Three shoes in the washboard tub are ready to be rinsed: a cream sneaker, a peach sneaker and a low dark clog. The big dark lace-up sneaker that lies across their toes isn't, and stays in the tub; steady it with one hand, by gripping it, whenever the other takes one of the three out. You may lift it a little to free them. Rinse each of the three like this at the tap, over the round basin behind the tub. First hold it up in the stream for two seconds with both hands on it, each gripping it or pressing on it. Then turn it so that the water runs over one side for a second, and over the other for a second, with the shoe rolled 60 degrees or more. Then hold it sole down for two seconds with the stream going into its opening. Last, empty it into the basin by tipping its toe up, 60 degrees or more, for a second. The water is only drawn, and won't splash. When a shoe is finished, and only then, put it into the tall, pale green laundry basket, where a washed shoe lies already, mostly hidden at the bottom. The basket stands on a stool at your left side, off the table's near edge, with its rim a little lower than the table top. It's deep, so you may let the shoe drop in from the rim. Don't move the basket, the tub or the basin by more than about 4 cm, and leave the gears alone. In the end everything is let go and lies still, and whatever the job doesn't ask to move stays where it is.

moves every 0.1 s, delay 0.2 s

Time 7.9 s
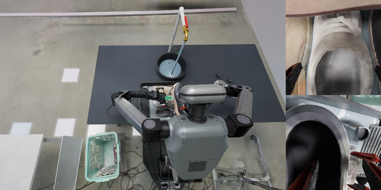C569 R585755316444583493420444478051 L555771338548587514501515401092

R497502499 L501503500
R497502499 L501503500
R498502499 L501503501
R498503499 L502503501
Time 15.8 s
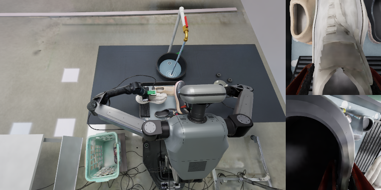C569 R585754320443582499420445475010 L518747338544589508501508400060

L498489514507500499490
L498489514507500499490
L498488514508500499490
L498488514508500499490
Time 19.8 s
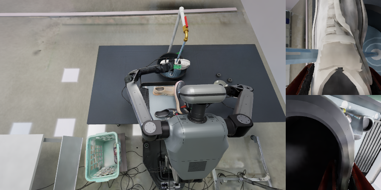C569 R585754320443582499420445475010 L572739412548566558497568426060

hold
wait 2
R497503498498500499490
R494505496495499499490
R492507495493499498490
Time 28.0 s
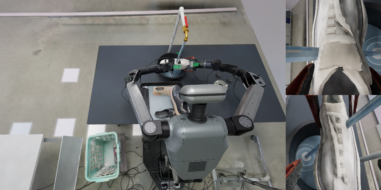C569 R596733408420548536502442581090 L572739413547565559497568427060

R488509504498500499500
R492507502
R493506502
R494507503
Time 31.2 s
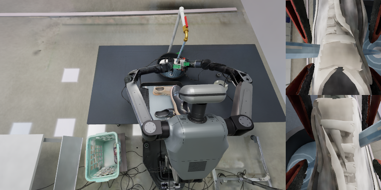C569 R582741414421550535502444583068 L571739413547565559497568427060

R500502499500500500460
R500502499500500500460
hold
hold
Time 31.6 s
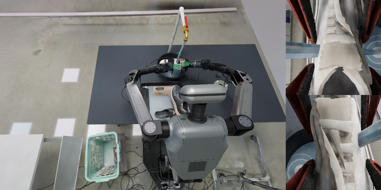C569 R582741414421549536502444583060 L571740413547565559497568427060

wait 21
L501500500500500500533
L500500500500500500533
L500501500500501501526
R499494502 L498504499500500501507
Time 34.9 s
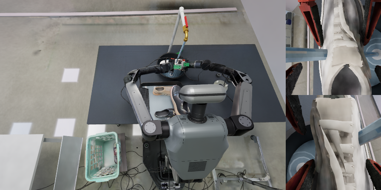C569 R583743414421551535501444583060 L572737411548564559497569428091

L489492491
L488492491
L488492491
L488493491
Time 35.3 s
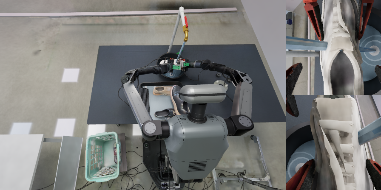C569 R582743414421550536501444583060 L569733407548564559497569428091

L488493491
L488493491
L487493491
R502500499507500498490 L487493491
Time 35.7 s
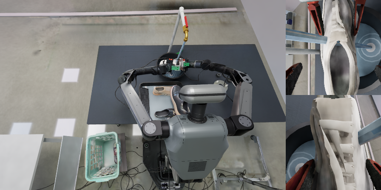C569 R582743414421550536502444583060 L565730404548564559497569428091

R505500499514499495490 L487494491
R506502497517498494490 L488494490
R509506497516499494490 L488494490
R509506497516499495490 L488494490
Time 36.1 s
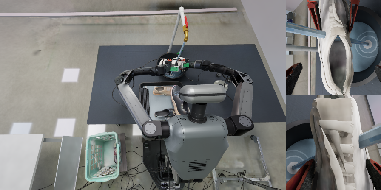C569 R582741415423548542498433574060 L562727400548564559497569428091

R508505496516499495490 L487494490
R508506496516499494490 L487495490
R508506496516499494490 L487495490
R508506497516500494490 L487495490
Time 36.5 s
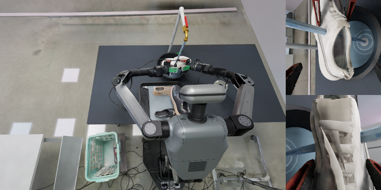C569 R585740415425541552492417555060 L559724395548564559497569428091

R508506497516500493490 L487495490
R509507497516500493490 L487495490
R509507497515500494490 L488496490
R508508498509500496490 L491498494
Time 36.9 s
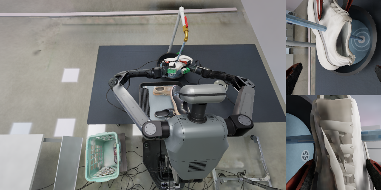C569 R587740414427533560485407533060 L555722391548564559497569428091

R505507499502501498490 L492498494
R503505500 L492498493
R503504501 L492498493
R503504501 L491498494
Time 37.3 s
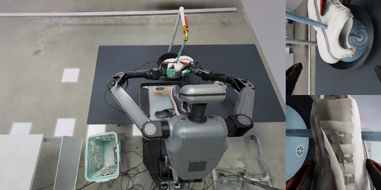C569 R589741414427528562482404523060 L553720388548564560497569428091

R503503501 L491498494
R502503500 L492499494
R501502500 L493499495
L494500495
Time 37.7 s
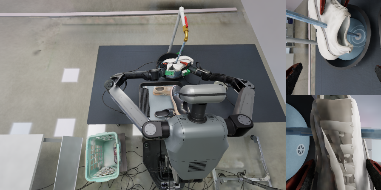C569 R589741414428529563482404523060 L551719386548564560497569428091

L494500495
L494500495
L494500496
L495500496
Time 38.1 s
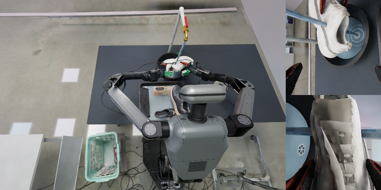C569 R589742414428529563482404523060 L549718384548564560497569428091

L495500497
L496500497
L496501497
L496501497
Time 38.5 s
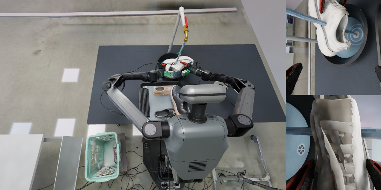C569 R589742414428529563482404523060 L548717383548564560497569428091

L496501498
L496501498
L497501497
L497501497
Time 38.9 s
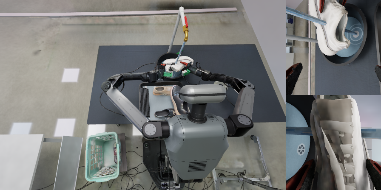C569 R589742414428529563482404523060 L547717382548564560497569428091

L496501497
L496501497
L496501497
L497501497
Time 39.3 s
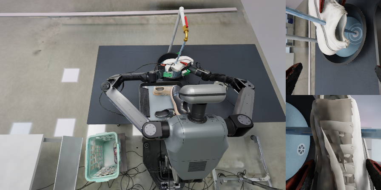C569 R589742414428529563482404523060 L547717382548564560497569428091

L496501498
L497501498
L497501498
L498502498
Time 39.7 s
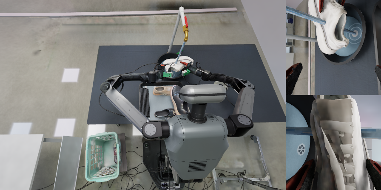C569 R589742414428529563482404523060 L546717381548564560497569428091

L498502499
L498502499
L498502499
L499502499
hold
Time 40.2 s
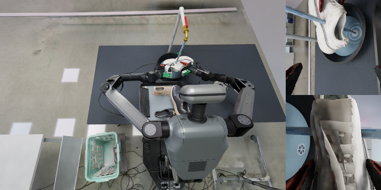C569 R589742414428529563482404523060 L546716381548564560497569428091

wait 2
R500500499493502503490
R500500498485503506490
R498497498483503508490
R497493499484503508490
R497493499483503508490
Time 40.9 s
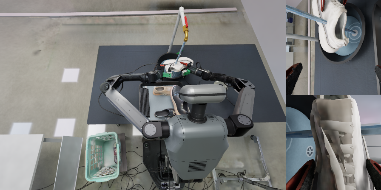C569 R590744413429535561487408538060 L545717381548564560498569428091

R498494499483503508490
R498493500483504509490
R497494500483504509490
R497494499483503508490
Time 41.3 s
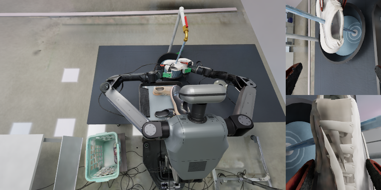C569 R590744412428543555499421561060 L545717381548564560498569428091

R496494499483503509490
R494493499483503510490
R494492499484503509490
R494492499483503510490
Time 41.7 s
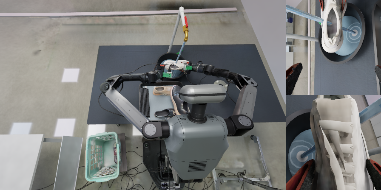C569 R590744411427549547511440579060 L545717381548564560498569428091

R494492500483503510490
R495493500483504510490
R495493500483504509490
R495493500482504509490
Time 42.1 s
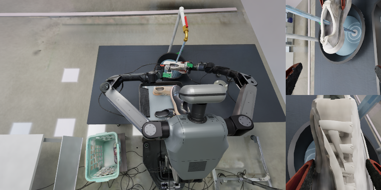C569 R590744409423552538520463591060 L545717381548564560498569428091

R495493500482504510490
R495493501483505510490
R495494501483505509490
R495494500482504509490
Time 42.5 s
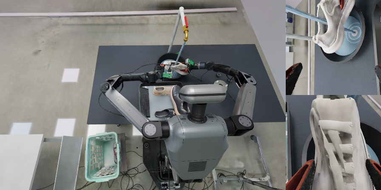C569 R590744409420552529528491595060 L545717381548564560498569428091

R494494500482504510490
R495494500482504510490
R495495499481504509490
R495497498481505509490
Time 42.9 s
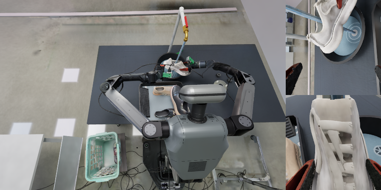C569 R589743408416549520533518593060 L545717381548564560498569428091

R494497498481505509490
R495499497480504509490
R495499496480504509490
R495498497480504510490
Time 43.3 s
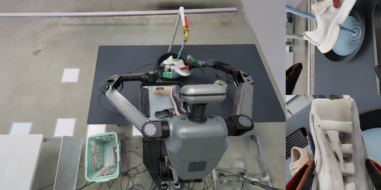C569 R589743407412545514535544583060 L545717381548564560498569428091

R495498497480504510490
R494499496479504509490
R495499496480504509490
R495498496480504510490
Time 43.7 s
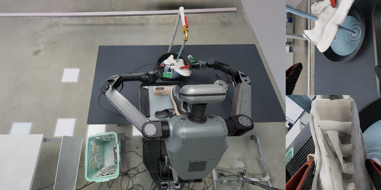C569 R589743407408538508534567566060 L545717381548564560498569428091

R495497496479504510490
R495498496479503510490
R494497495480503510490
R494498496487502507490
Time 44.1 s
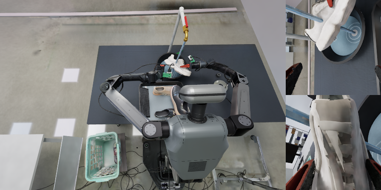C569 R588743406405530506529585543060 L545717381548564560498569428091

R495497496495500504490
R496496498497499503490
R496495498497499503490
R496495498498500503490
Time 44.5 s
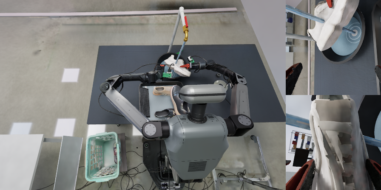C569 R588743406403526505526591532060 L545717381548564560498569428091

R496495498498500503490
R497497498
R499499499
hold
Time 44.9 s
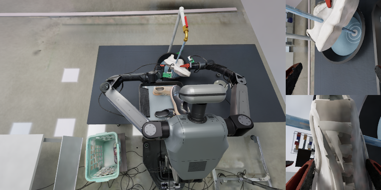C569 R587742405403524505524592530060 L545717381548564560498569428091

hold
hold
hold
R500500499504499498490
